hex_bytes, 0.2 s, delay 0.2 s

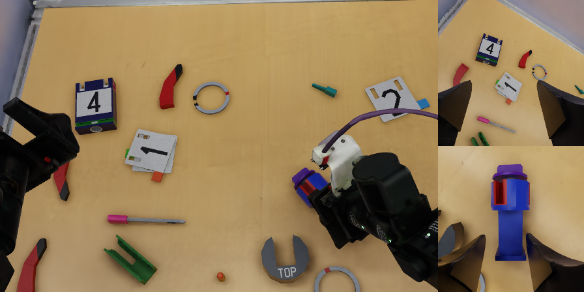R 108 791 261, -44 71 55, 79 1 61, 53. L -304 567 304, -16 31 94, 88 -38 28, 85. Camera 854, -9 90 43, 99 10 0

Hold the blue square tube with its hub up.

80A8358607E38307ED614800800800800800800000
